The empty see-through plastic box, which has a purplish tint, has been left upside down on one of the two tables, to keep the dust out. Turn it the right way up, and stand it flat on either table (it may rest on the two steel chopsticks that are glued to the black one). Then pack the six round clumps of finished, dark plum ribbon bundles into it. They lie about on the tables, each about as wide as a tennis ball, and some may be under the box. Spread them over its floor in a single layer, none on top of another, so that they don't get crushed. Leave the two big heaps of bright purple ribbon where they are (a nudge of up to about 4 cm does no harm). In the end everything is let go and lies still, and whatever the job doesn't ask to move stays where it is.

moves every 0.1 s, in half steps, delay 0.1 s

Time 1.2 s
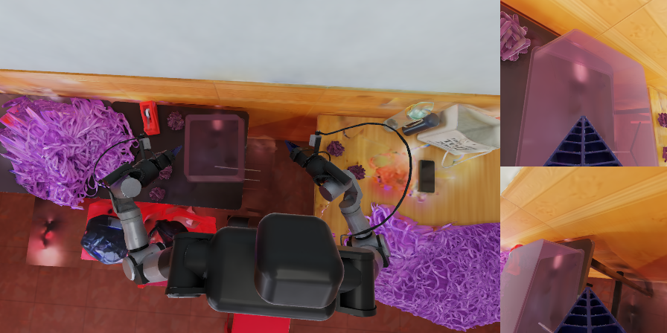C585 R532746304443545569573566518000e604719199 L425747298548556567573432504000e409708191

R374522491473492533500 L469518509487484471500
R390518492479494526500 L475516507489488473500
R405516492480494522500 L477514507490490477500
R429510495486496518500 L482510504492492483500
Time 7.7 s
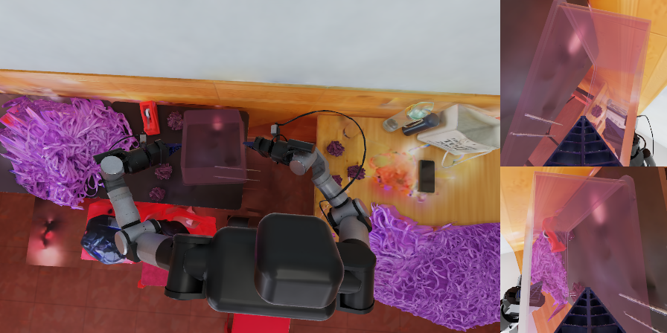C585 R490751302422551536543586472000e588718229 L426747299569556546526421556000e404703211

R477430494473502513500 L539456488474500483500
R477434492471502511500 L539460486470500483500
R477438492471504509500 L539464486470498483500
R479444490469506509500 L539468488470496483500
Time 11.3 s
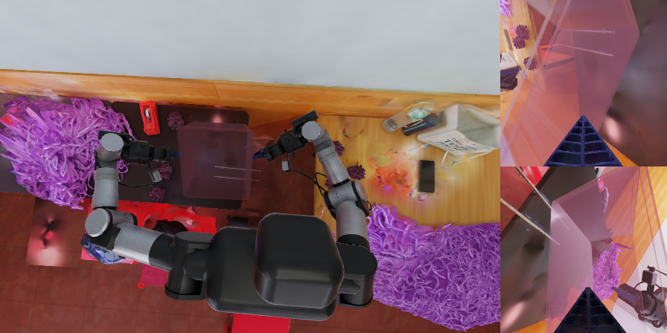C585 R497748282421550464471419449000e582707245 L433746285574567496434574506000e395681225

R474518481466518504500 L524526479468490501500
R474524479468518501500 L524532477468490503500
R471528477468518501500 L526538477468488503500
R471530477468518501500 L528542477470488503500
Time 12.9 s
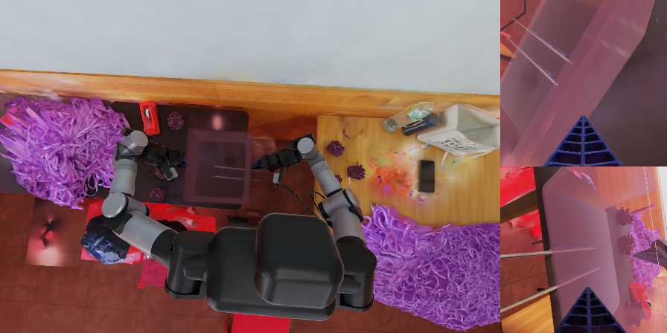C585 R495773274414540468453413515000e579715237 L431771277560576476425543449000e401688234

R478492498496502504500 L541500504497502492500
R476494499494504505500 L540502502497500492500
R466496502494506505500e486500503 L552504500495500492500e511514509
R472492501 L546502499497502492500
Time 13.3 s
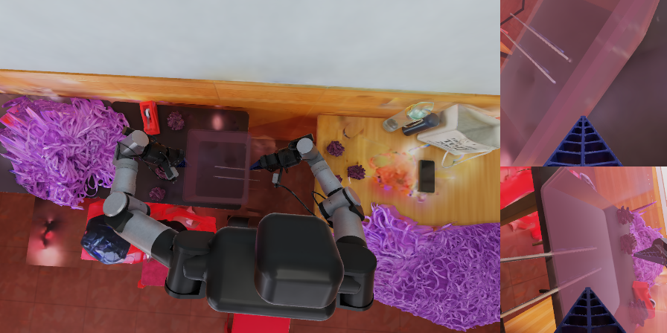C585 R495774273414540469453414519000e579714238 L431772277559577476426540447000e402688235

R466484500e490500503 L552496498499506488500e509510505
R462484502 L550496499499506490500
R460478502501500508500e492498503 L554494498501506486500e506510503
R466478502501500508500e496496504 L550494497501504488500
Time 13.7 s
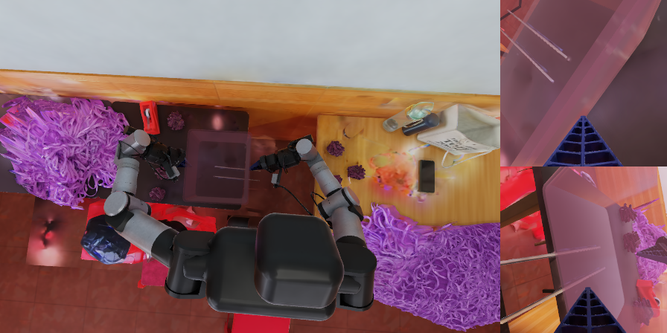C585 R495776273414541469452415520000e579714238 L431773278558578475425539446000e402688235

R500500500500500500500 L500500500500500500500
hold
R500498500 L502500500
L504500498
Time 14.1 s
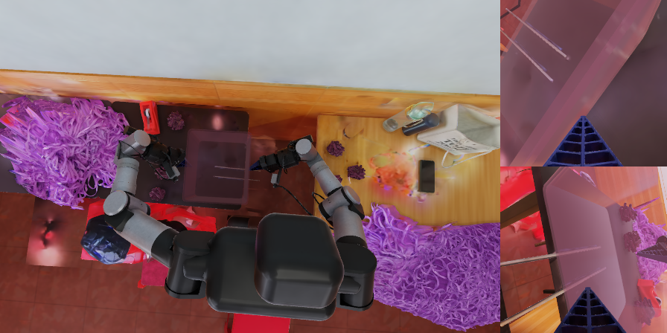C585 R495776273414541469452415521000e579714239 L430773278558578476425539446000e402688236

L504500498
L504502498
R510498501 L492502499
R520498500 L482500498
R537498492510490497500 L461492490499498506500
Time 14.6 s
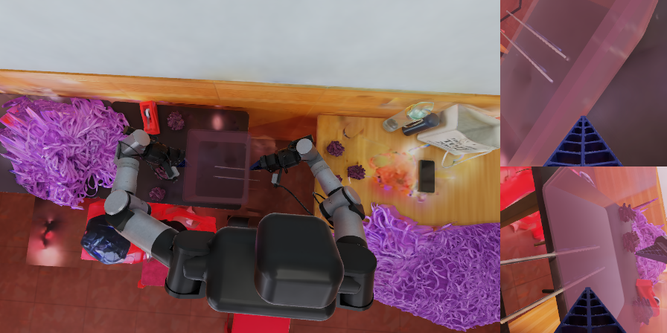C585 R496775273414541469452414520000e580713239 L430773278558577475425539447000e402687236

R547492487518482496500 L448484479499500510500
R562490481526470495540 L428472467498502516540
R574490476532464495540 L417462461496504521540
R586490481536460494540 L415474479499516530540
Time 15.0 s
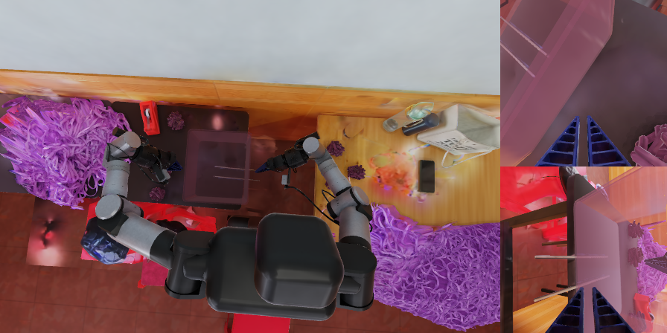C585 R509773269422549461448415495031e588711239 L415767272549583473421530447031e399682233

R590490480536454494540 L417494499500526538540
R595494488536452494540 L435498517502526534540
R596496492534454496540 L444498522501524528540
R600498495532454497528 L460510516502520522527
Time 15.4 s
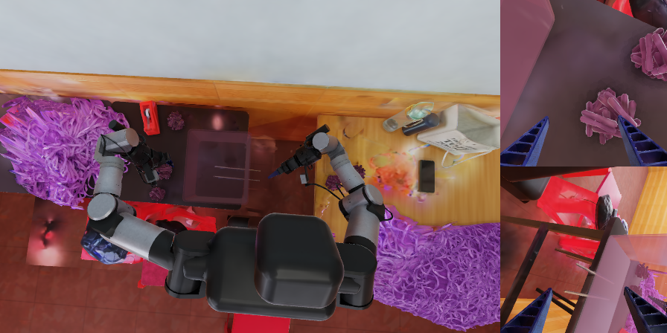C585 R526772266437561452453421460083e595706241 L402766273525591468409511461082e397676234

R600500497532452497513 L473524509504514516513
R601500501532452495500 L486518499501508508500
R603500501530452495500 L498506498
R603500503530450497500
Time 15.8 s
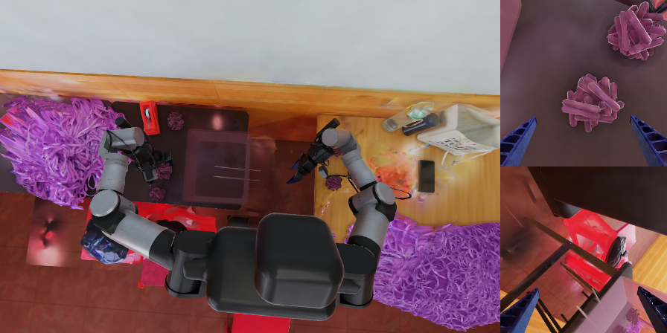C585 R547772265456574449472435429103e602699242 L397769275514594467405503469102e398677236

R605500503532452497500
R607498501532452497500
R606498497532452495500e560456476
R604500493532454495500e565452465
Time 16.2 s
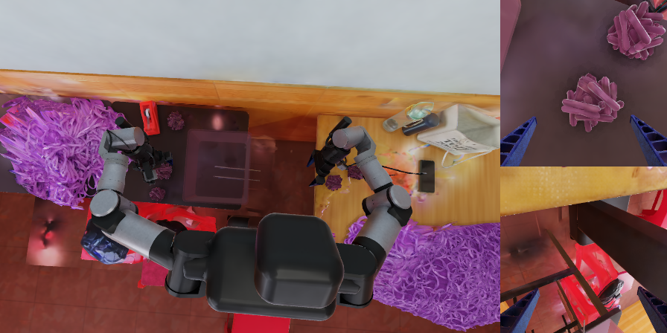C585 R569772266476586456501455411103e611692239 L397769275513594467405503469102e398677236

R604498491534452496500
R597502490532454497500
R591502488532456497500
R573508490530462497500
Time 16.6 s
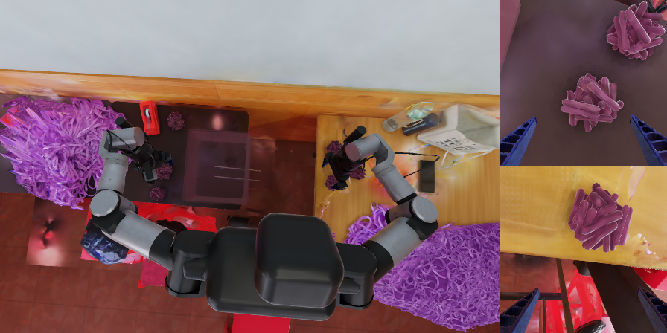C585 R590772265491596473532477408103e623684230 L397769275513594467405503469102e398677236

R557514488524468497500
R537516490518474498500
R529516493514480499500
R514508497508490499500
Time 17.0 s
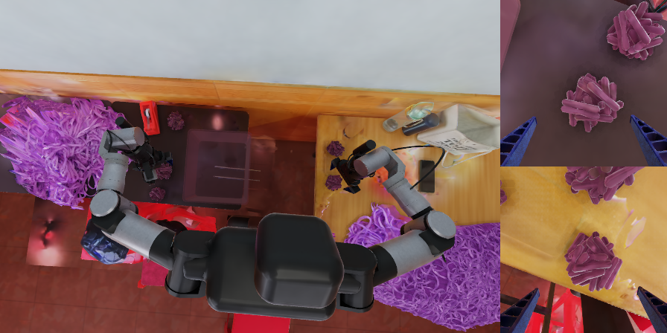C585 R601775263497599487552491415103e630678221 L397769275513594467405503469102e398677236

R506502497
hold
hold
R504500502
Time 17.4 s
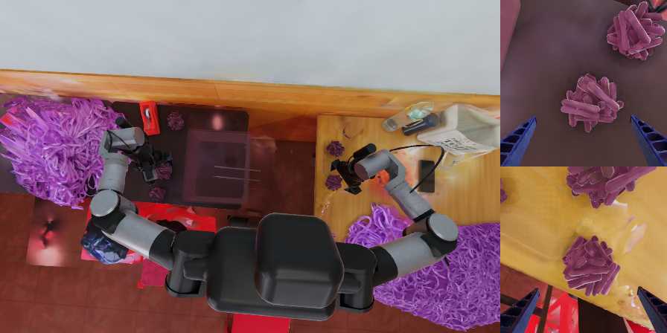C585 R602775262497599489554493416103e631678219 L397769274513594467405503469102e398677236

R504500502
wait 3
L492524497502502502500
L485548492503504506500
L488560483500504504500
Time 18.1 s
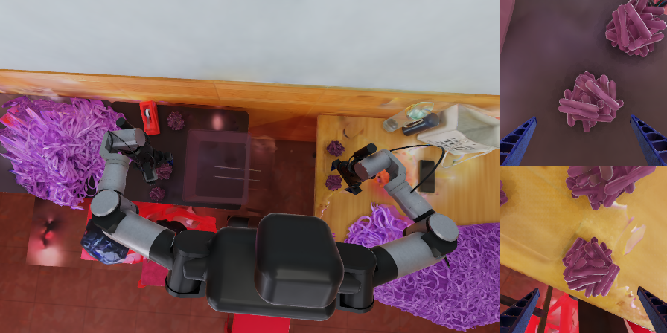C585 R602775263497599490554493416103e631677219 L396773274512594468405502470102e399678236

L494558485500506502500
L499544486
L503532490500502502500
L500516496502502502460
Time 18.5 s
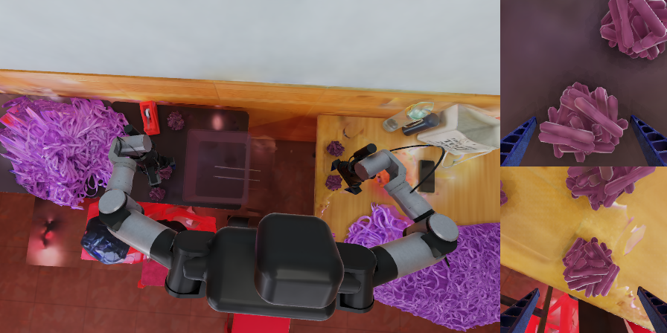C585 R602775263497599490554493416103e631677219 L395783272509594468404500474102e400683236

L502504498500500500460
L500498502500500500460
L498498502500498500460
L500498502500498500460
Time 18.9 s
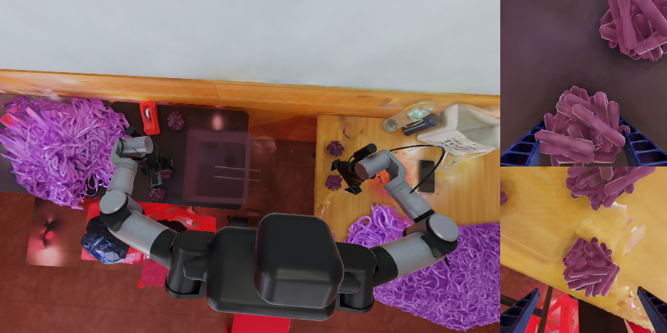C585 R602775263497599490554493416103e631677219 L395785271508595468403500474071e400684235

L500498502500500500460
L500498502500500500460
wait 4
L506472503500504498490
L515442508500506498490
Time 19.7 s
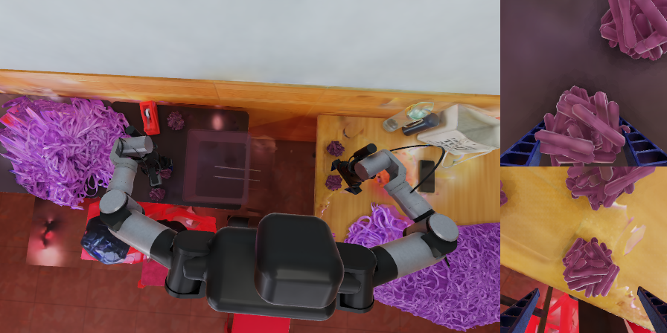C585 R602775263497599490554493416103e631677219 L395783271508594468403500475071e400683235

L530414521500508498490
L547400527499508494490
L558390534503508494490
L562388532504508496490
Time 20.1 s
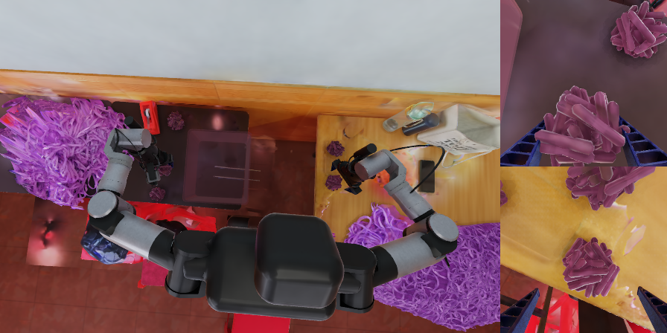C585 R602775263497599490554493416103e631677219 L402766275510594467402502479066e398674235

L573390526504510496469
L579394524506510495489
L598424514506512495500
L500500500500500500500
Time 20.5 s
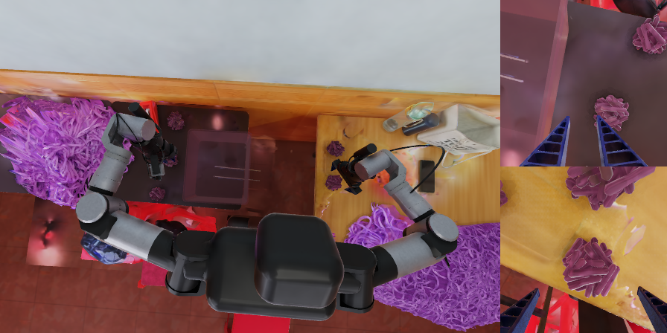C585 R602775263497599490554493416103e631677219 L420742280511595469401506485030e397666237

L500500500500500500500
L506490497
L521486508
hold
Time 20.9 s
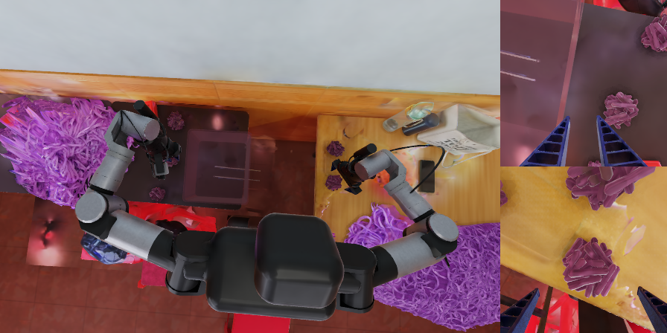C585 R602775263497599490554493416103e631677219 L421742280511595469401507485030e397665237

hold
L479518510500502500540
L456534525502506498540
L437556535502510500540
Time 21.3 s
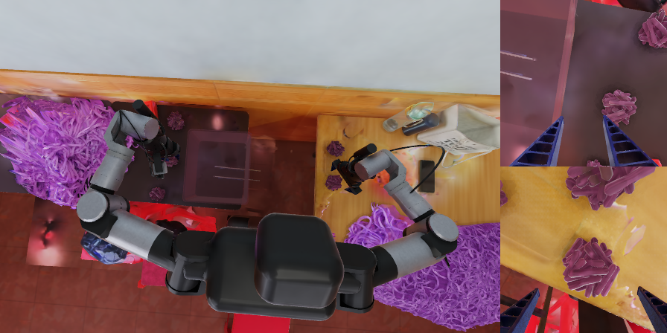C585 R602775263497599490554493416103e631677219 L416746283511595469401507488063e399668239

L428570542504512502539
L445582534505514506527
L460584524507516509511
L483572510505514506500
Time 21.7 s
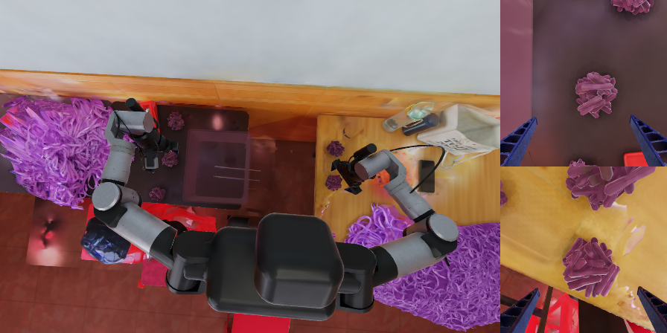C585 R602775263497599490554493416103e631677219 L405759289505596472400504498101e402674243

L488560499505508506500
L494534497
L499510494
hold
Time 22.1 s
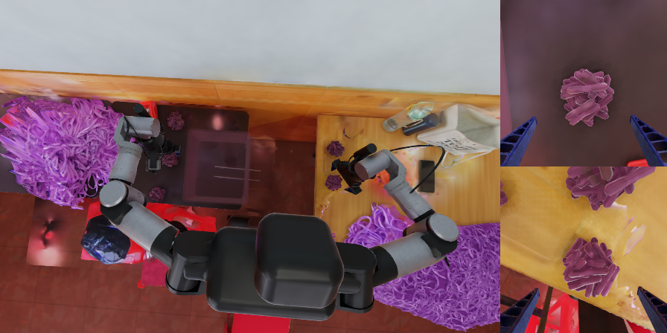C585 R602775263497599490554493416103e631677219 L403769290500597475400501504102e404679244

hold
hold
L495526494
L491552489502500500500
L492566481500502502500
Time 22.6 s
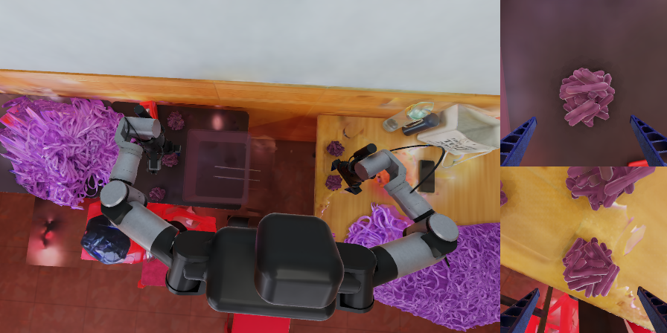C585 R602775263497599490554493416103e631677219 L403772290500597476400501504102e404680243

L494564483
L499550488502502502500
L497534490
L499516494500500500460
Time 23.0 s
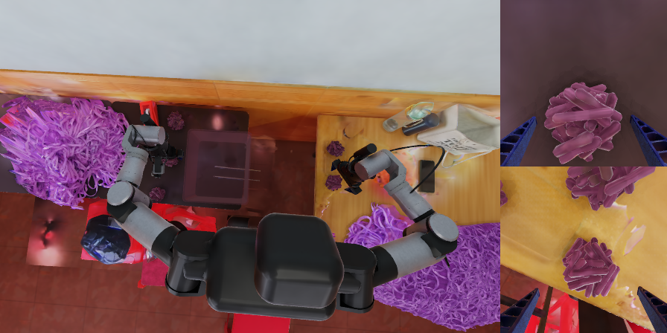C585 R602775263497599490554493416103e631677219 L402783287499597477400500505102e405685242

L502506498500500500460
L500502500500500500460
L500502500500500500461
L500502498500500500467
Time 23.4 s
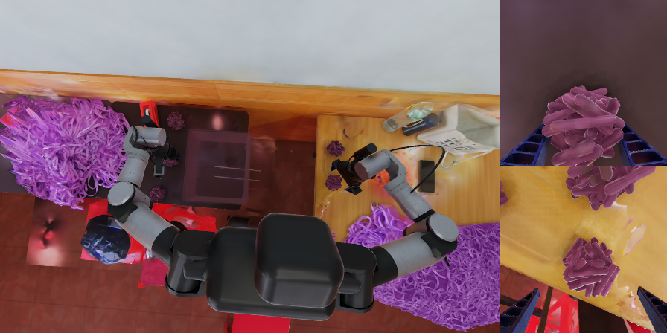C585 R602775263497599490554493416103e631677219 L402785287499597477400500505063e405686242

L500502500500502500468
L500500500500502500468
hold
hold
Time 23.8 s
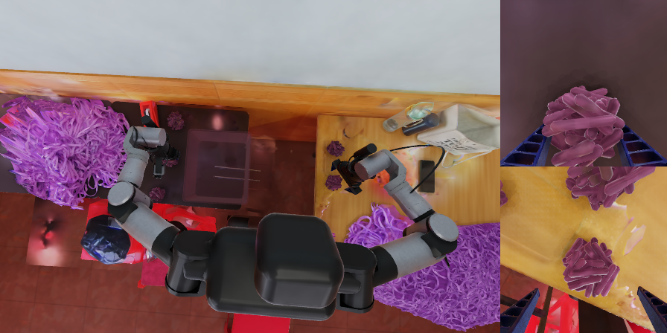C585 R602775263497599490554493416103e631677219 L402785287499597477400500506062e405685242

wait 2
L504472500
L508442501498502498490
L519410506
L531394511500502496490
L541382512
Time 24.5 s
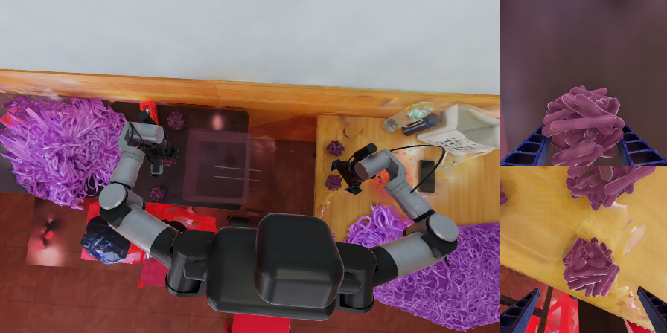C585 R602775263497599490554493416103e631677219 L405771286499597475400501506062e402679241

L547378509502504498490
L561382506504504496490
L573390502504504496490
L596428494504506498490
